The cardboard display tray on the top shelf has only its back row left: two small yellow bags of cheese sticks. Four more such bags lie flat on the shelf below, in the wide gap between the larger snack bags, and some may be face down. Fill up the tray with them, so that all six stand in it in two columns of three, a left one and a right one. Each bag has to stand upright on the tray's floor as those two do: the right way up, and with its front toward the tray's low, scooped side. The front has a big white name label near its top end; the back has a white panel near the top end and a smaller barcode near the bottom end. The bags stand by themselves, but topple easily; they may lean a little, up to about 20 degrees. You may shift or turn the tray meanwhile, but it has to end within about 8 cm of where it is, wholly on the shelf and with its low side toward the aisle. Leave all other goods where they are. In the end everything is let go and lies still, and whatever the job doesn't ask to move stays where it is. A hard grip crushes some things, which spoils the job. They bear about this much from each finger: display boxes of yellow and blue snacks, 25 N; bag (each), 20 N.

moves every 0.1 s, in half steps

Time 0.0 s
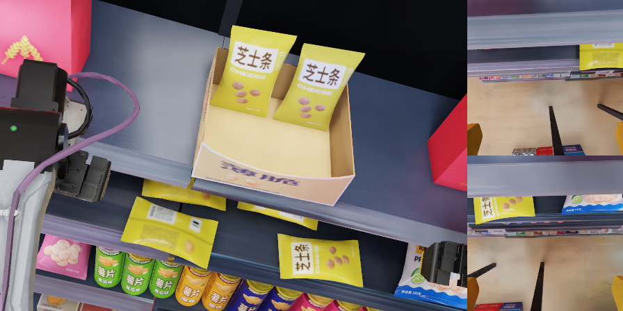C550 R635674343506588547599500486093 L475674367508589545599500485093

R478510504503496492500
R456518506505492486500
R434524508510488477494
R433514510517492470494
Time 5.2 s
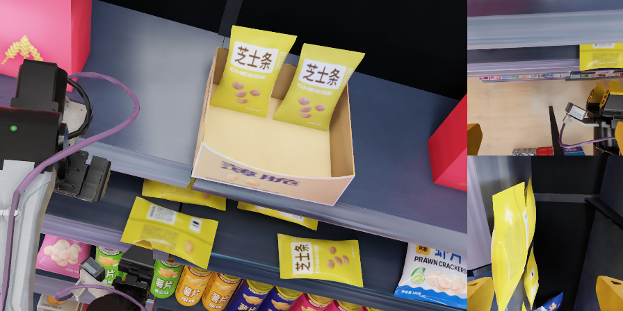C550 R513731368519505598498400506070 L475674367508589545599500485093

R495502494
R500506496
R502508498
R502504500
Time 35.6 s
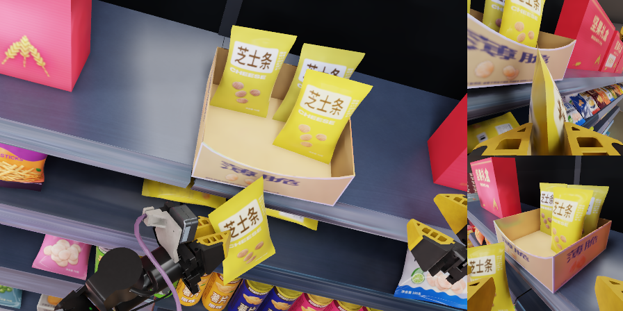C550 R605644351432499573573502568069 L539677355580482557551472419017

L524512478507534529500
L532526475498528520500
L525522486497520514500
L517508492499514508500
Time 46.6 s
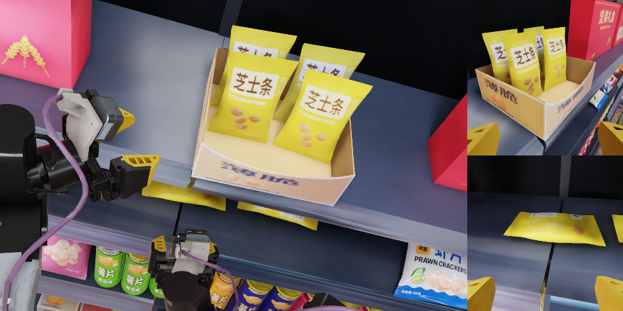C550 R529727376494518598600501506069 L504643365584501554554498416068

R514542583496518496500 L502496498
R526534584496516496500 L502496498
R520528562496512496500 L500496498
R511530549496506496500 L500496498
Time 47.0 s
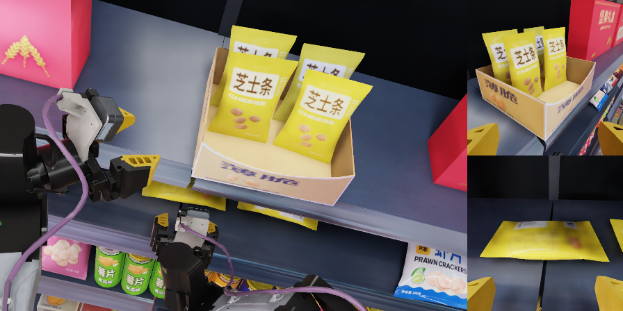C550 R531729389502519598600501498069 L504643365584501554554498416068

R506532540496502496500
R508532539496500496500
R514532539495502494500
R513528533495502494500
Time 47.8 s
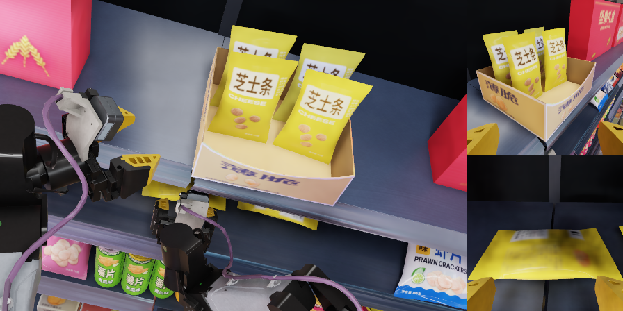C550 R531730398503519598600502497069 L504643365584501554554498416068

R510530521495502494500
R511528515497502494500
R511528511497502494500
R509526507497500494500
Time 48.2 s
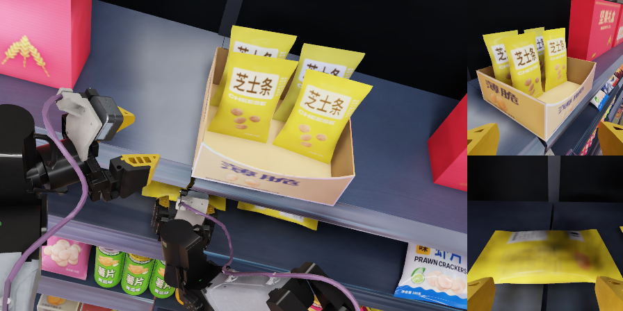C550 R531731399503520598600501497069 L504643365584501554554498416068

R509524505
R509522505
R511522505
R509518505
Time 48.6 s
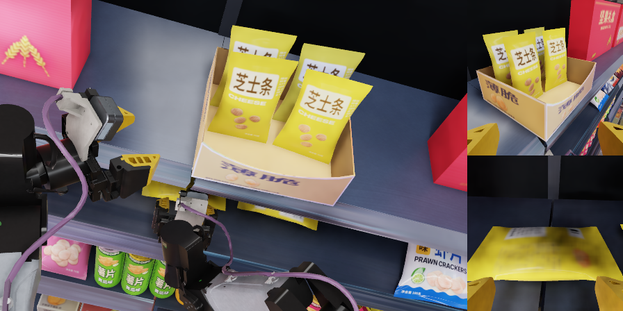C550 R532733400503521598600499497069 L504643365584501554554498416068

R506510503
hold
hold
hold
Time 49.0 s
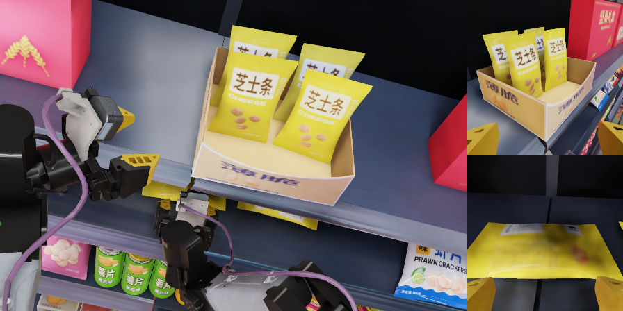C550 R532734400504521598600498497069 L504643365584501554554498416068

hold
hold
hold
hold
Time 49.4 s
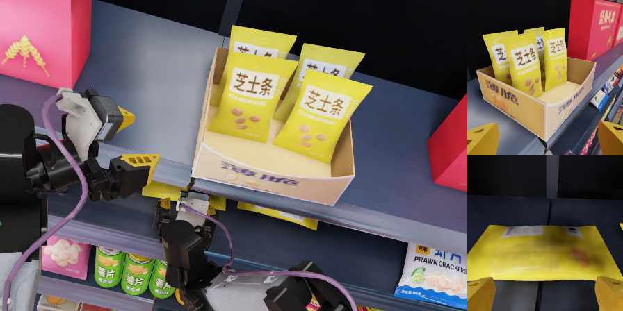C550 R532734400503521598600499497069 L504643365584501554554498416068

hold
hold
R500504524498500500500
R498504548496498500500
R497504575494496499500
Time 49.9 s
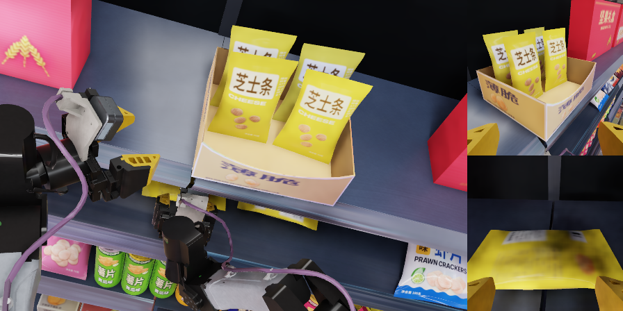C550 R531733404503520598600501497069 L504643365584501554554498416068

R500508588490494497500
R500516588487492493500
R496524587485490491500
R492530583483490492500
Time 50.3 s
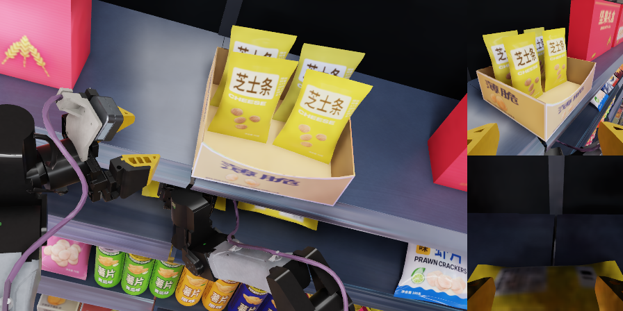C550 R532732420501520598600503498069 L504643365584501554554499416068

R492532581481488492500
R493554557467490491500
R497578534453492490500
R497604508441494491500
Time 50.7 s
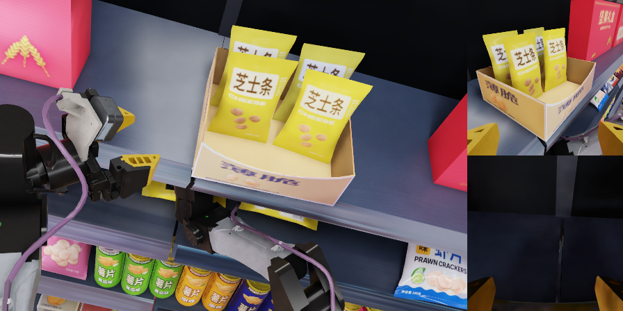C550 R531735432498530595600502502069 L504643365584501554554499416068

R497622492435496492500
R503606470439498494500
R508582455445502493500
R510568431455504494500
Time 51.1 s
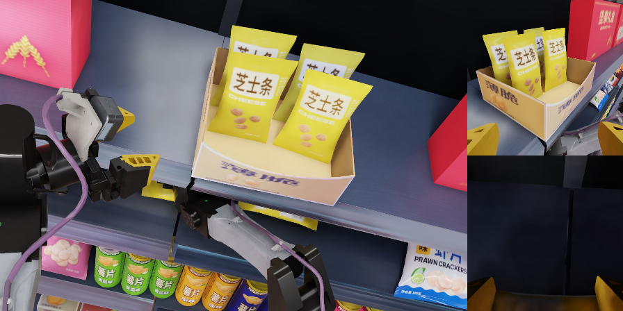C550 R530741432496547588600503503069 L504643365584501554554499416068

R506564415463506493500
R504560393469508493500
R499558378473508492500
R490558366475508490500
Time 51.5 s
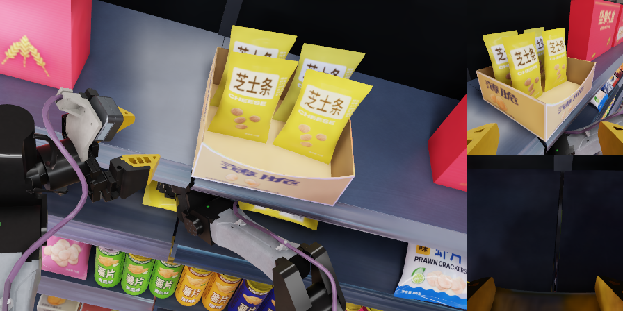C550 R531741424499551586600504499069 L504643365584501554554499416068

R483556365477506490500
R484556371479506492500
R484554375479506492500
R488554391479504492500
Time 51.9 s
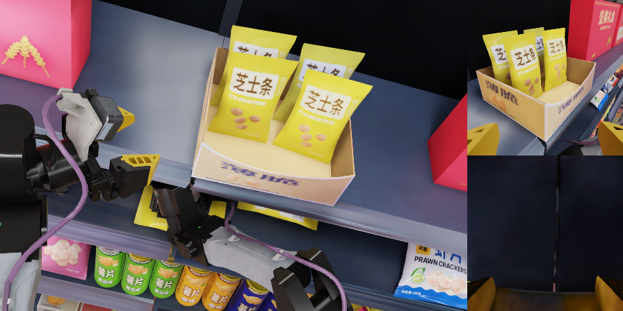C550 R529742412502551586600504495069 L504643365584501554554499416068

R491554402479502492500
R495524422495500490500
R498492436509500489500
R499456446523500488500
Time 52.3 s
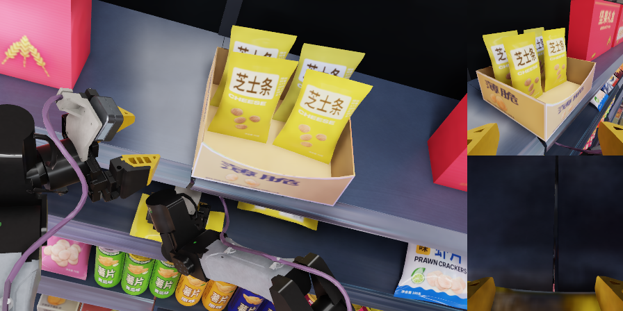C550 R529741405504547588600503494069 L504643365584501554554499416068

R498420460533500487500
R487420445539500486500
R477422430545502488500
R473426424545504492500
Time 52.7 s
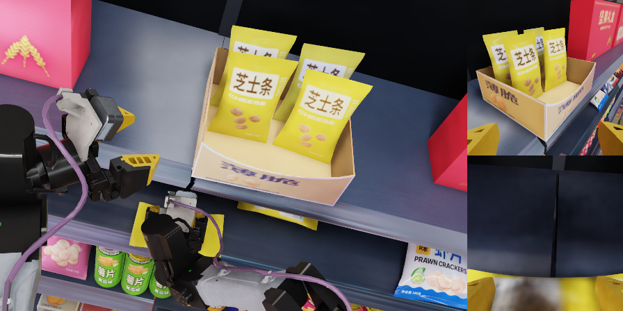C550 R527739396505534594600495497069 L504643365584501554554499416068

R468422421548504494500
R470420420548506496500
R477424426546510498500
R481438423537510492500
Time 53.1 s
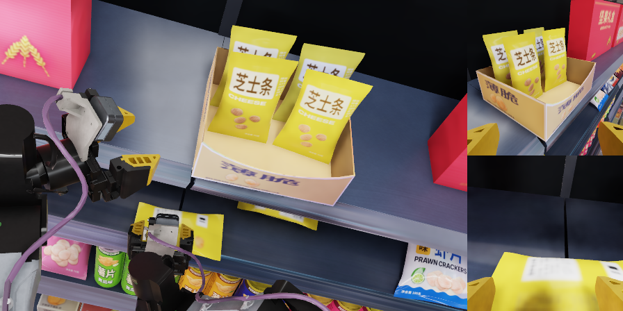C550 R520732384503513599600492498069 L504643365584501554554499416068

R485462425525510488500
R491488428514508481500
R496506438506508479500
R499510448502508480500
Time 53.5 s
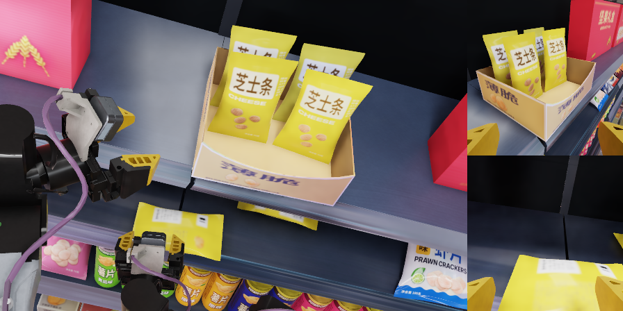C550 R516727375504504600599487497069 L504643365584501554554499416068

R505512463501508484500
R505518467500506480500
R505526471498504478500
R503530472496504476500
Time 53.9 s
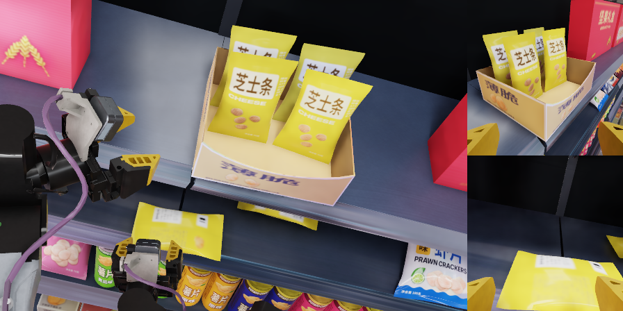C550 R516728372506502600598481495069 L504643365584501554554499416068

R499530470496502476500
R499528470496502476500
R499528470496502476500
R499526472496502478500
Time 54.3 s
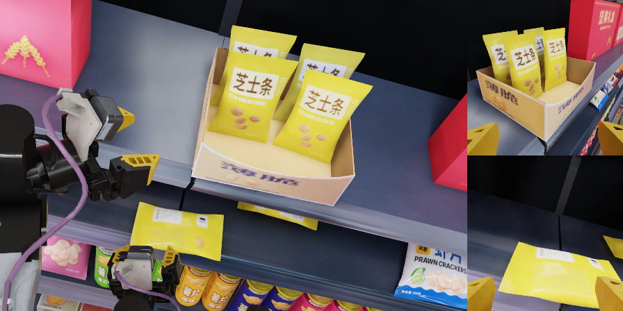C550 R515729370506503600596473495069 L504643365584501554554499416068

R502524478494502436500
R504520482490500394500
R505518486489498358500
R503514486487498341500
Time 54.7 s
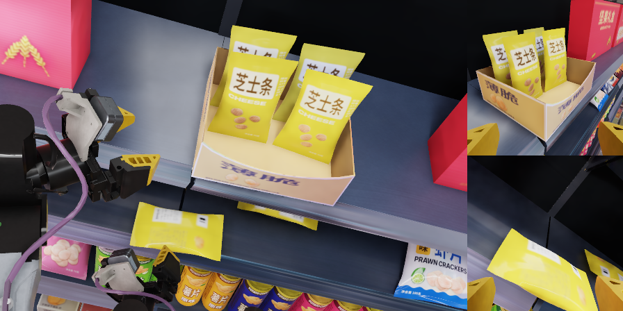C550 R515730369506503600574433498069 L504643365584501554554499416068

R503514486486496331500
R503514486484496329500
R503510486488498375500
R503512486493500420500
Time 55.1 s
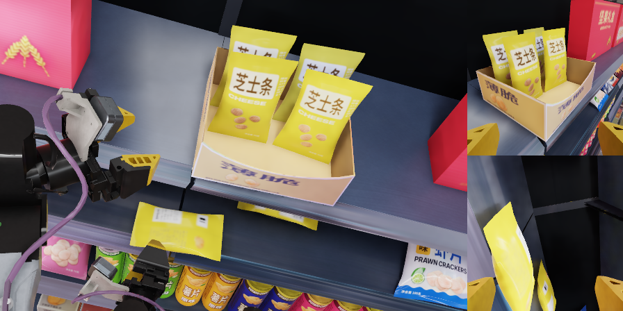C550 R515730369506504600514401503069 L504643365584501554554499416068

R503512486494500456500
R503512486496502474500
R503512486497502484500
R503512486497502488500
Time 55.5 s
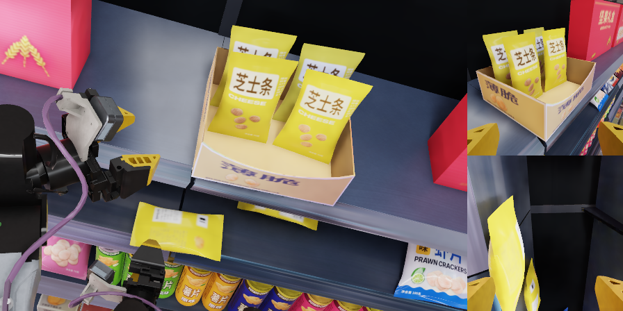C550 R516730368507504600502400504069 L504643365584501554554499416068

R501512488497500492500
R501512492497500494500
R502508496
R502506500
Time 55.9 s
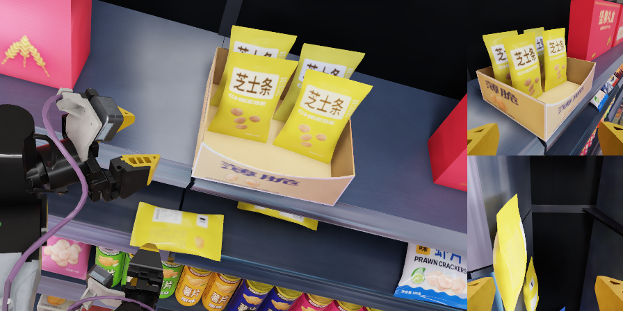C550 R515731367507505600499400505069 L504643365584501554554499416068

R502504500
hold
hold
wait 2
R507524511
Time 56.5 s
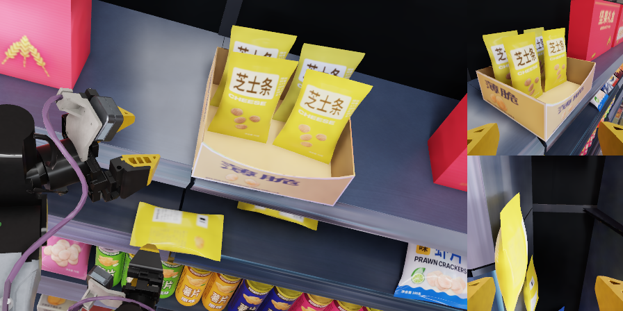C550 R516732367507505600498400506069 L504643365584501554554499416068

R514550521
R519572530500502502500
R519576536
R515542557505500512500
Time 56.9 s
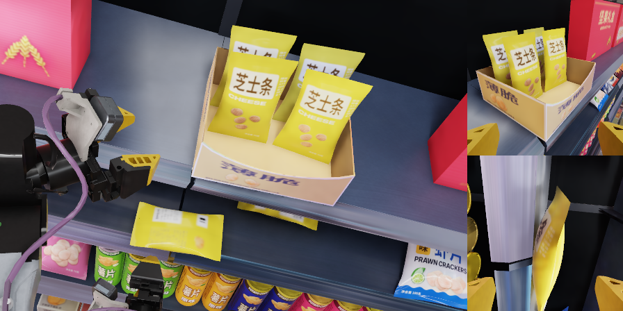C550 R519747368509508599491401509069 L504643365584501554554499416068

R505504572508500517500
R493470579510498519500
R489460579510496517500
R488462567507494513495
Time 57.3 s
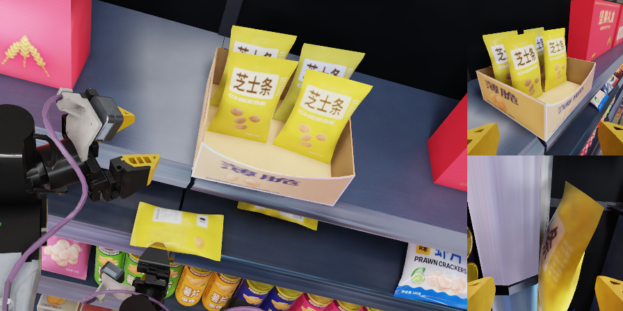C550 R521747378510507599495400508068 L504643365584501554554499416068

R489470557505494510495
R490478539505494508495
R488482527503494506495
R490488521502496504495
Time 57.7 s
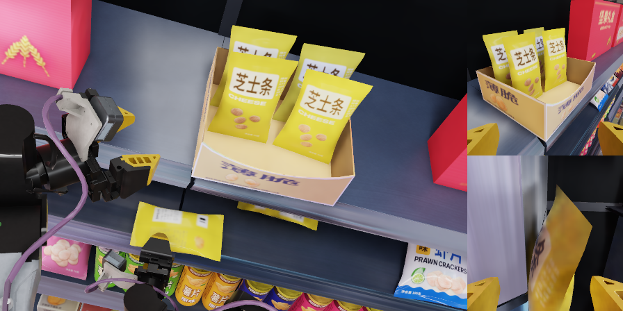C550 R521745382509507599498400507061 L504643365584501554554499416068

R490488519502496504495
R492486519502496504495
R492486519502496504495
R496488516
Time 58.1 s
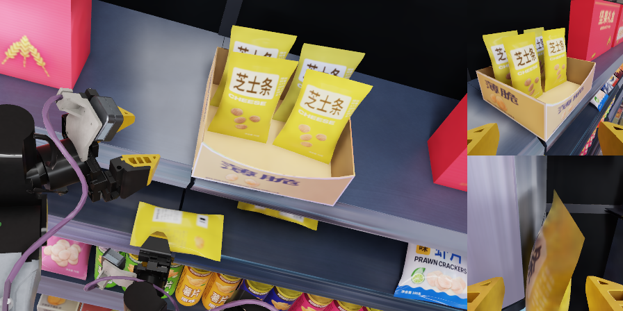C550 R520745383508506599499400506054 L504643365584501554554499416068

R497492510
R498496504
hold
R499490508502500500495
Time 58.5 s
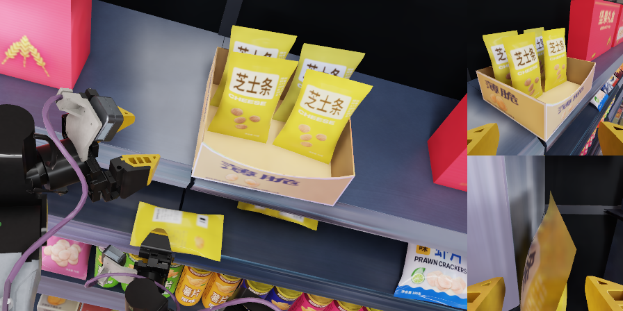C550 R520744384508506600499400506053 L504643365584501554554499416068

R501480516502500500495
R501482514500500500495
R503488510500502500495
R503488506500502500495
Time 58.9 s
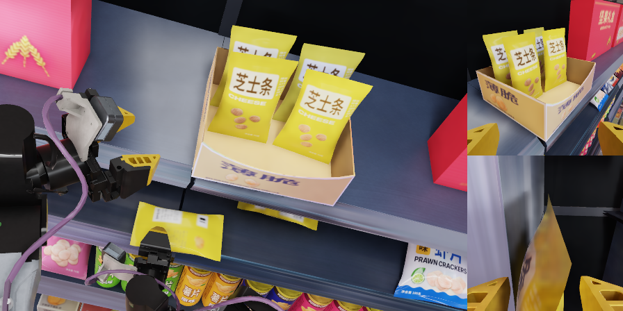C550 R520743385507506600498400506046 L504643365584501554554499416068

R503486506500502502495
R502488504502502502495
R502486502502502502495
R500486502502500504495
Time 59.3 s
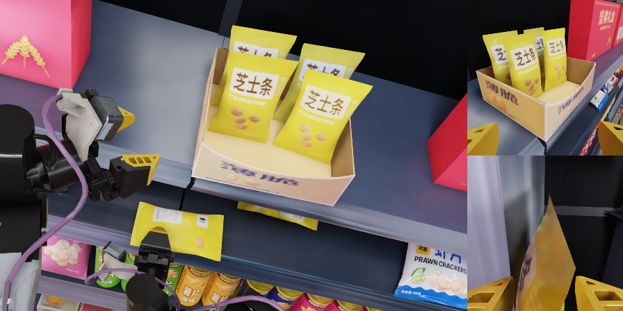C550 R520743386508506600497400506039 L504643365584501554554499416068

R500486502502500504495
R498486500502500504495
R500488500502500504495
R498488500
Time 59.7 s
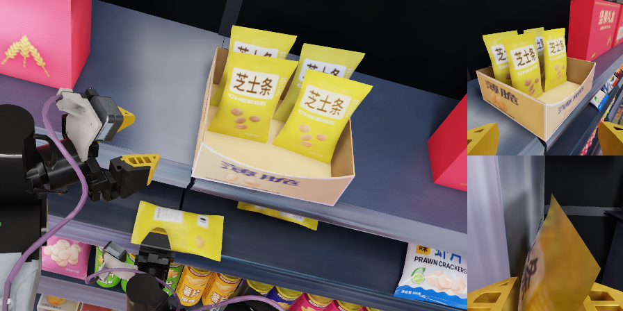C550 R520743386508506599497400506032 L504643365584501554554499416068

R498488500
R498488500
R498488500
R498488500
R498488500502500504495
R498488500502500504495
R500488500502500504495
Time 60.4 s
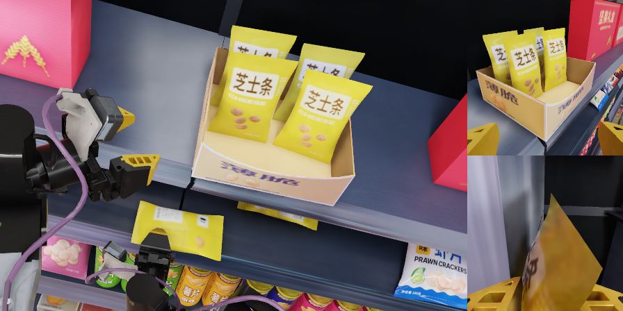C550 R520743386508506600497400506027 L504643365584501554554499416068

R498490500500500502495
R498490500500500502495
R500492500500500502495
R500498500500500500495
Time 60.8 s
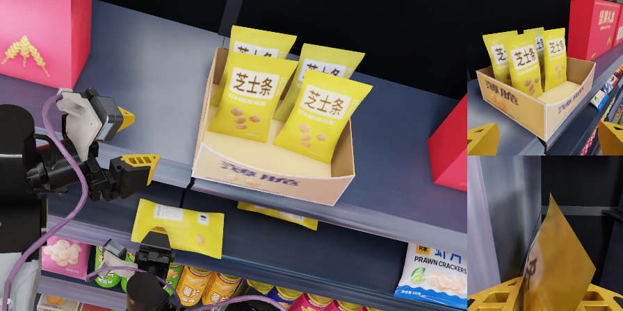C550 R520741386508505600499400505023 L504643365584501554554499416068

R500504500500500500495
R502506498500500500495
R502506498500500500495
R501486492498498502507
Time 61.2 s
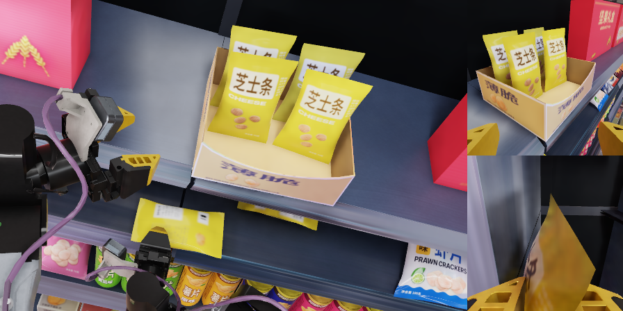C550 R520741386508505600499400505021 L504643365584501554554499416068

R499464486496498504500
R500428474495494509500
R496404462491492513500
R512408437486486519500
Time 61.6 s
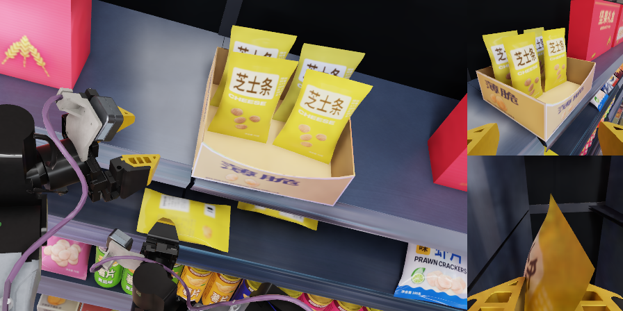C550 R522727384506506600507400506021 L504643365584501554554499416068

R518430412480480526500
R525472399478478524500
R523500403476478524500
R524518415476478520500
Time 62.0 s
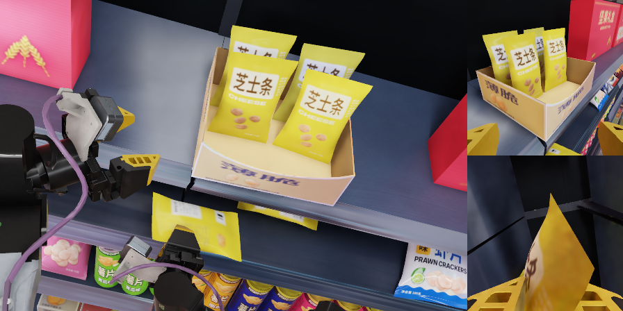C550 R527714370494512599523404513021 L504643365584501554554499416068

R531516419476478522500
R533506421476478524500
R526502431480482524500
R528494437479480528500
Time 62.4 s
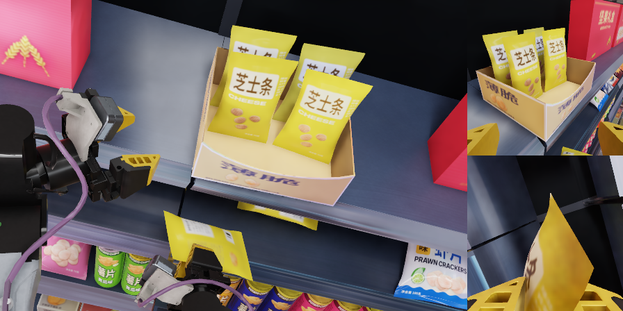C550 R533709360482518597537410523021 L504643365584501554554499416068

R534494439477476530500
R545490444473472533500
R546484454473472535500
R543484468471472537500
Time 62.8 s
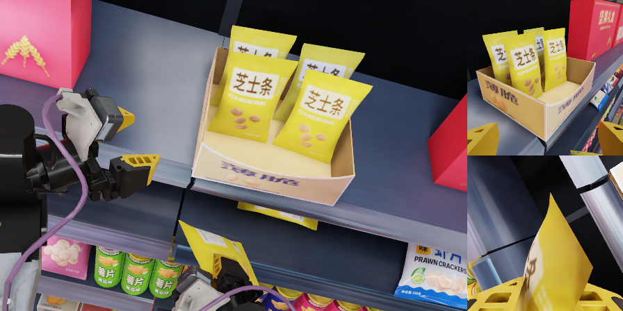C550 R540700352466519592552422536021 L504643365584501554554499416068

R546492478469472533500
R545498484467470531500
R541498484467466531500
R537498485467464533500
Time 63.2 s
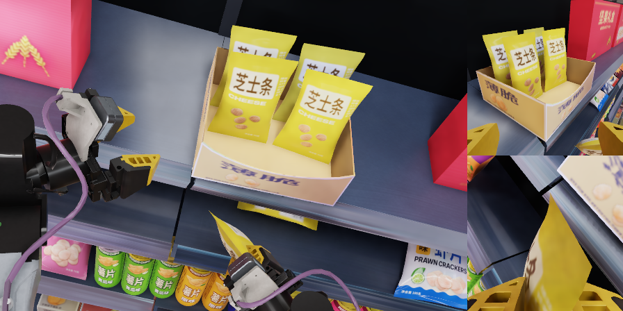C550 R551691352452517586564440548021 L504643365584501554554499416068

R535498483467462533500
R528498479465460533500
R526494479465458535500
R524492478465458535500
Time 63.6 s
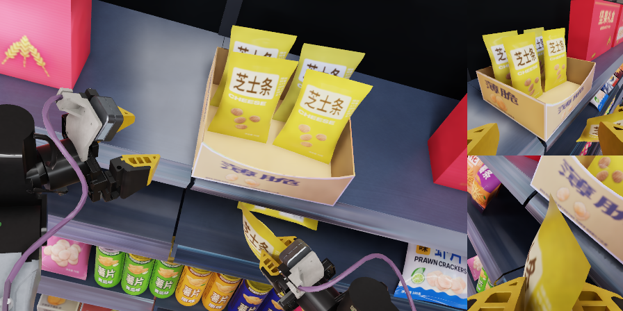C550 R561684353439513578568459561021 L504643365584501554554499416068

R524484478465456537500
R522474476466456541500
R522460478468456543500
R522446478472456547500
